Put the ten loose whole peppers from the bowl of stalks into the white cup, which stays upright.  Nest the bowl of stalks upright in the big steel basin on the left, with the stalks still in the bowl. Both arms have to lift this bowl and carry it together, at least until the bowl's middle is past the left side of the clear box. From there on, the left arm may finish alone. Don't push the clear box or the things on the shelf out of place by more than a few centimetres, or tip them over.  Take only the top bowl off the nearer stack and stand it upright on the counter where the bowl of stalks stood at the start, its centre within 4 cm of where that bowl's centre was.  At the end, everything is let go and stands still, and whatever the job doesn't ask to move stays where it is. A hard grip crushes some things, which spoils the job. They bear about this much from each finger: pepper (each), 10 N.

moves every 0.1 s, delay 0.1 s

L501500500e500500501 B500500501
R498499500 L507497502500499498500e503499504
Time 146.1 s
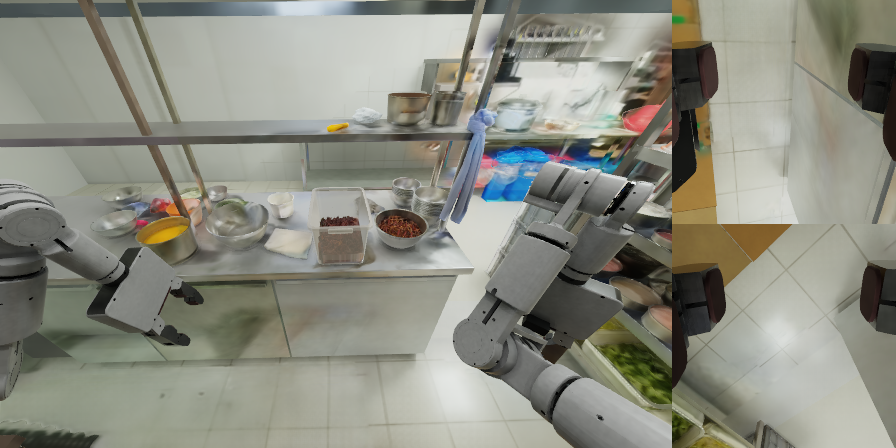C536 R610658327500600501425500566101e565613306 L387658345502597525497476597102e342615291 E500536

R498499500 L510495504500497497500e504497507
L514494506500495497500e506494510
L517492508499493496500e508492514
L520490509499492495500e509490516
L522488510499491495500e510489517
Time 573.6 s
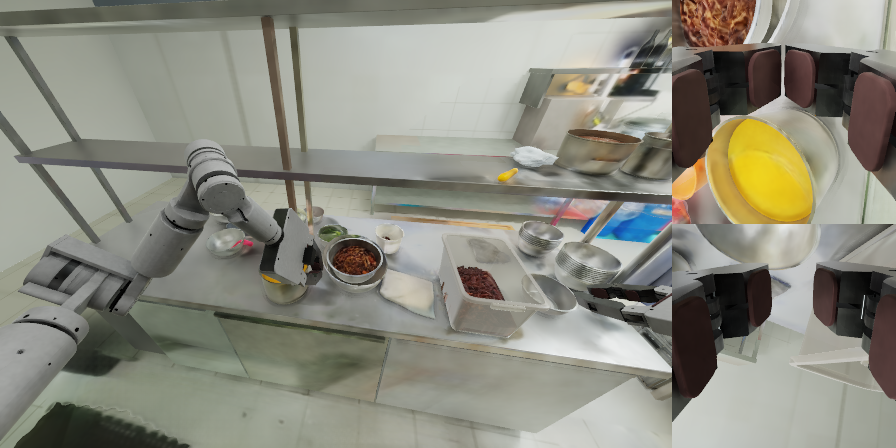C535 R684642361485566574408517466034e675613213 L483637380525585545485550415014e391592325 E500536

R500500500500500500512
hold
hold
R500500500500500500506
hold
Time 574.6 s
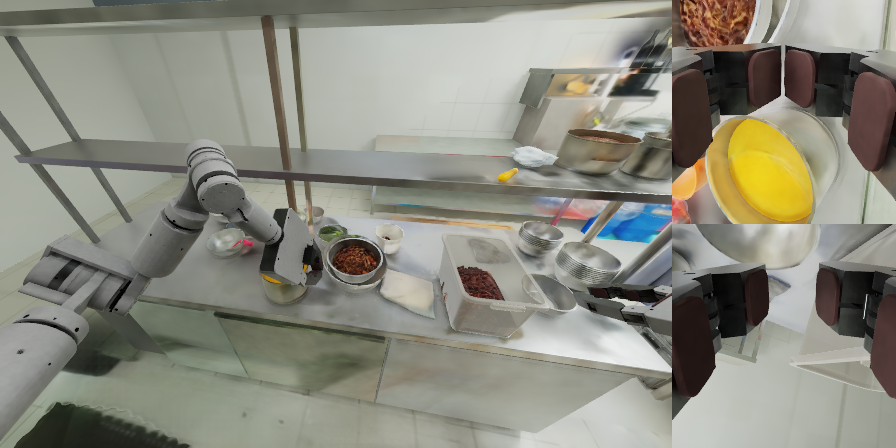C535 R684642361485566574408517466037e675613213 L483637380525585545485550415014e391592325 E500536

R500500500500500500505
R500500500500500500505
hold
R500500500500500500509
hold
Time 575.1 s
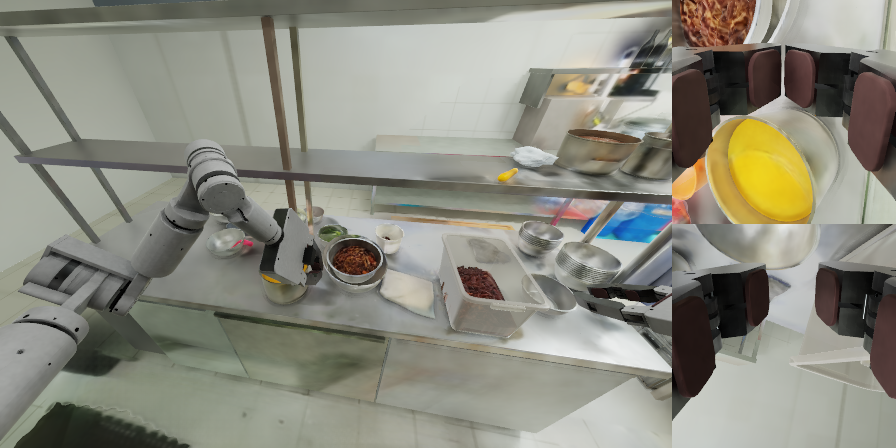C535 R684642361485566574408517466041e675613213 L483637380525585545485550415014e391592325 E500536

hold
R500500500500500500512
hold
R500500500500500500505
R500500500500500500505
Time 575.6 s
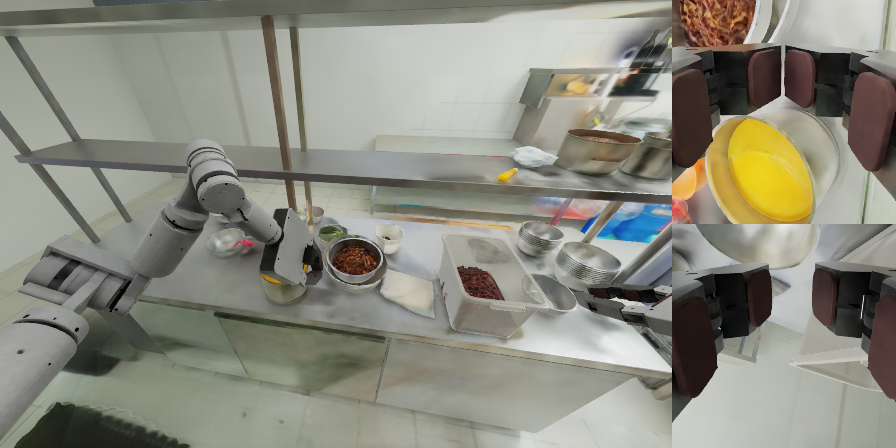C535 R684642361485566574408517465040e675613213 L483637380525585545485550415014e391592325 E500536

hold
R500499500500500500509
hold
hold
R500500500500501500512
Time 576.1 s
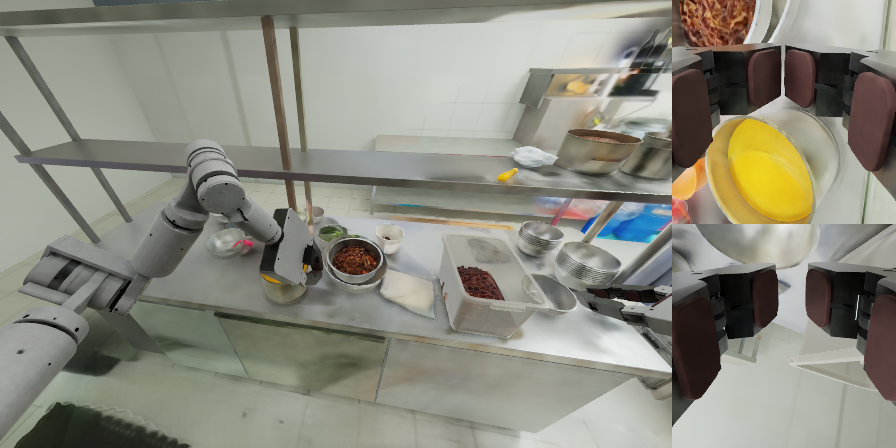C535 R684642361485566574408517465035e675613213 L483637380525585545485550415014e391592325 E500536

hold
R499500500500500500505
R500500500500500500505
hold
R500500500500500500509
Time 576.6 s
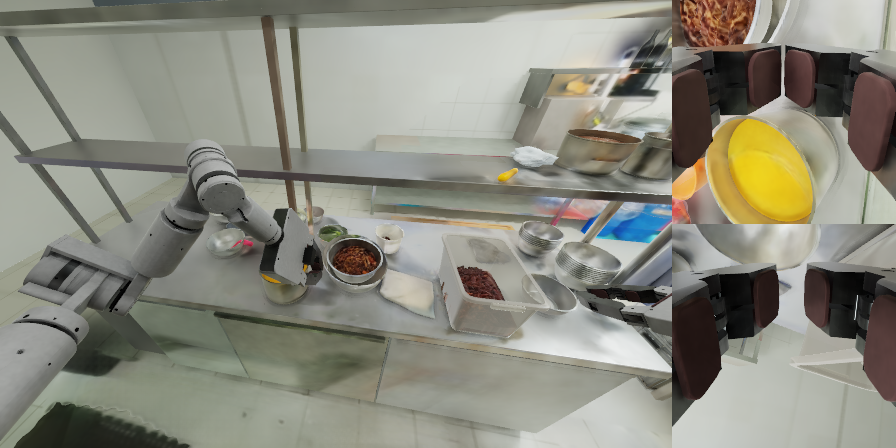C535 R684642361485566574408517466035e675613213 L483637380525585545485550415014e391592325 E500536

hold
hold
R500500500500500500512
hold
R500499500500500500505
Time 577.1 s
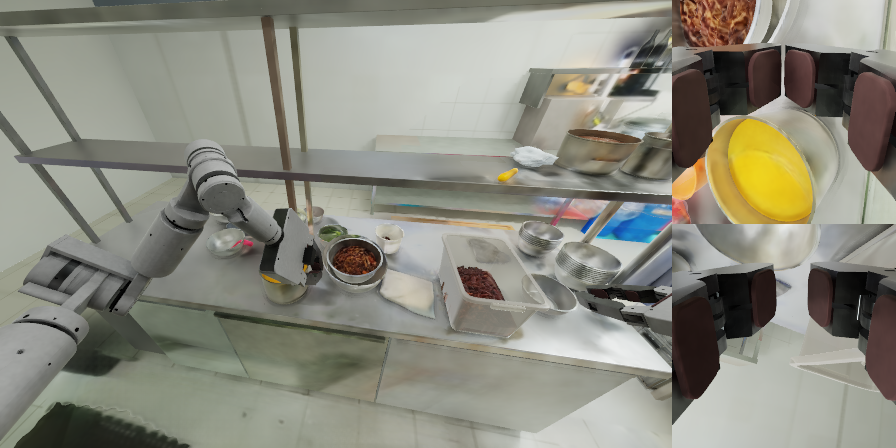C535 R684642361485566574408517466034e675613213 L483637380525585545485550415014e391592325 E500536

R500499500500500500506
hold
R500500500500500500508
hold
hold
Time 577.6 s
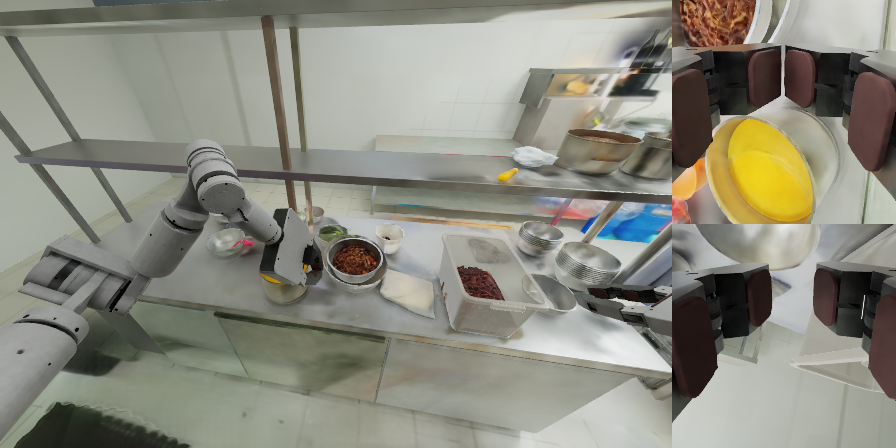C535 R684642361485566574408517466034e675613213 L483637380525585545485550415014e391592325 E500536

R500500500500500500540 L500500500500500500540
R500500500500500500540 L500499500500500500540
R500500500500500500540 L500499499500500500540
R500500500500500500527 L500500500500500500540
R500500500500500500511 L500500500500500500532
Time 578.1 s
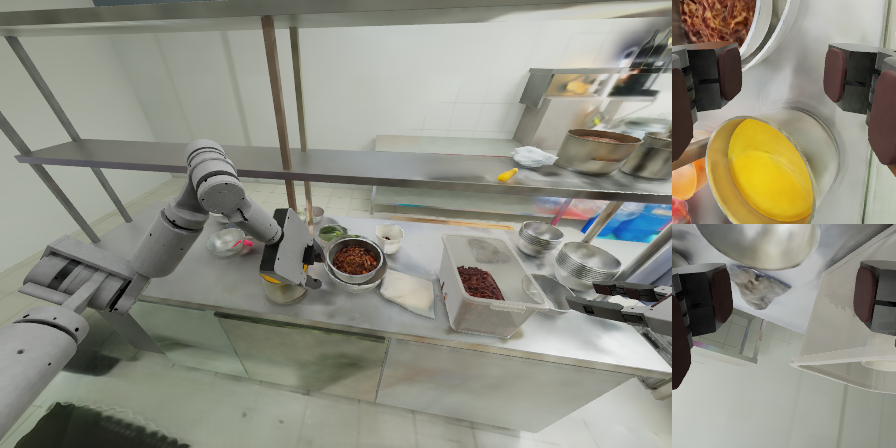C535 R684642361485566574408517466097e675613213 L483636380525585545485550415079e391592325 E500536

L500500500500500500514
hold
hold
hold
hold
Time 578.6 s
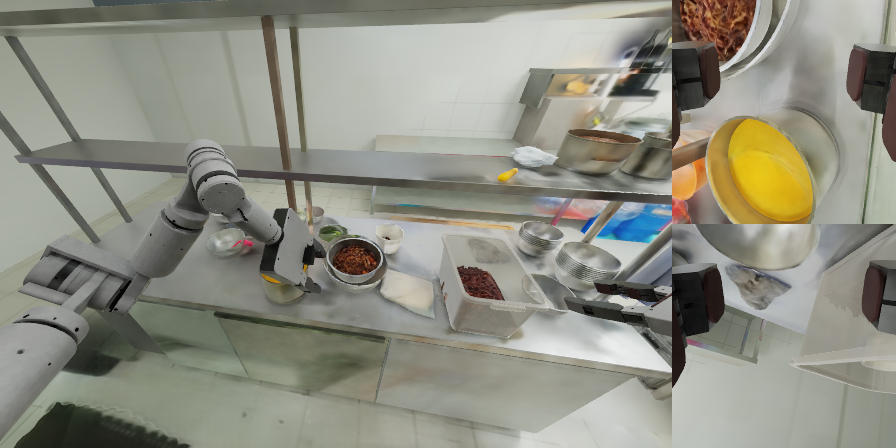C535 R684642361485566574408517466101e675613213 L483636380525585545485550415101e391592325 E500536

hold
hold
hold
hold
hold
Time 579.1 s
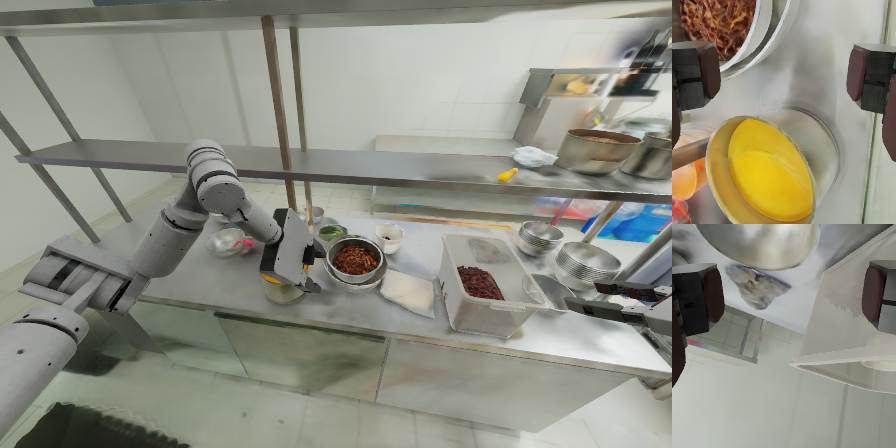C535 R684642361485566574408517466101e675613213 L483636380525585545485550415101e391592325 E500536

hold
hold
hold
hold
hold
